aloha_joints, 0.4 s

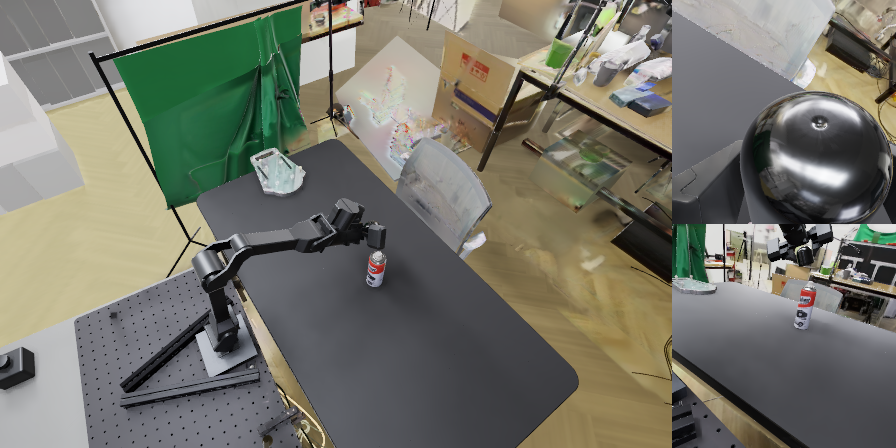R joints 3 97 70 -5 -3 -33, 503 31 233, 85 9 -52, 35 -83 44, 47. Camera 90 -495 1110, 30 54 -79, 88 -48 0
[0.045, 1.699, 1.230, -0.081, -0.050, -0.570, 0.55]

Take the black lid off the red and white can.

[0.054, 1.690, 1.252, -0.114, -0.064, -0.550, 0.06]
